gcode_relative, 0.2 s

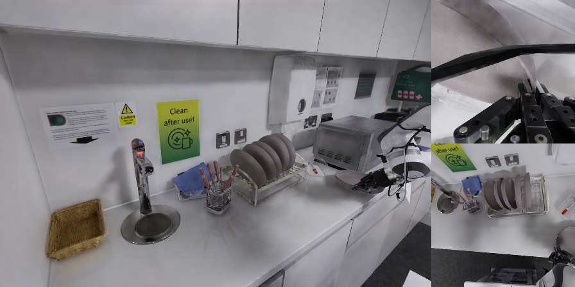R 419 -404 45, 70 -7 -71, -20 94 -29, 7. Camera 142 627 555, 75 -58 -33, -61 -79 0

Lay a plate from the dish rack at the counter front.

G91 G1 X2.8 Y-1.5 Z-7.2 A-0.1 B-0.1 C0.1 S0.0
